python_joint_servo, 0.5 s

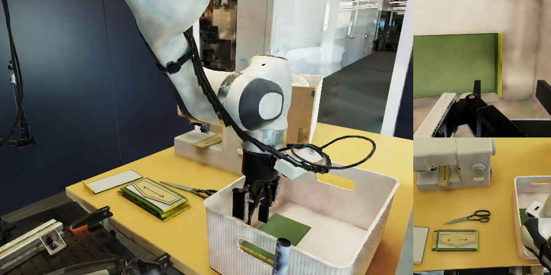R joints -63 38 44 -116 -41 132 -91, 522 -214 96, -11 -3 -99, -99 -12 11, 67. Camera 73 -566 493, 63 70 -33, 75 -66 0
arm.servo_j([-1.108, 0.656, 0.761, -2.033, -0.724, 2.311, -1.581])
arm.gripper.move(0.067)

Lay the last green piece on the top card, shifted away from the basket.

arm.servo_j([-1.099, 0.701, 0.747, -2.003, -0.727, 2.316, -1.591])
